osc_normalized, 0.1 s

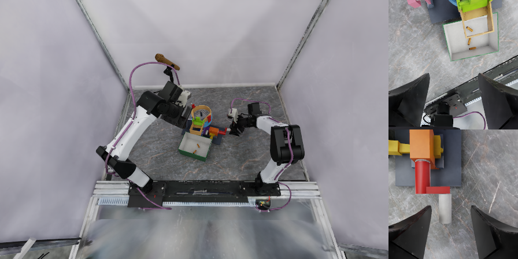R 350 -177 66, 27 72 -64, 95 -32 3, 60. L 253 114 295, 38 -26 -89, -50 -86 4, 70. Camera -173 0 971, 50 5 -87, 1 -100 -5

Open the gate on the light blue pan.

[0.001, -0.003, 0.003, 0.000, 0.000, 0.000, -0.41, -0.032, 0.043, -0.002, -0.003, -0.016, -0.046, -0.67]
